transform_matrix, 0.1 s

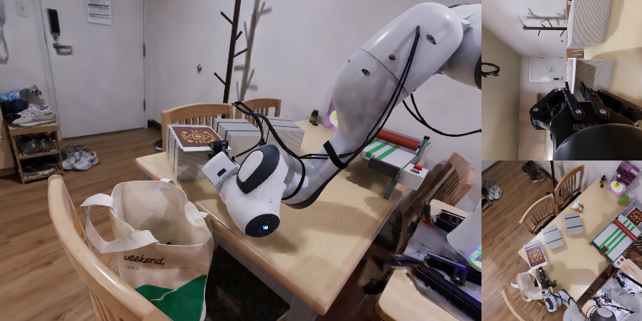R 663 343 129, 91 -41 0, -1 -1 -100, 31. Camera 152 821 439, 58 -70 -42, -71 -68 15
matrix: -0.406 -0.006 0.914 0.663 -0.914 -0.011 -0.406 0.343 0.012 -1.000 -0.001 0.129; gripper: 0.031

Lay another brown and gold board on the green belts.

matrix: -0.394 -0.002 0.919 0.679 -0.919 -0.010 -0.394 0.343 0.009 -1.000 0.002 0.128; gripper: 0.030
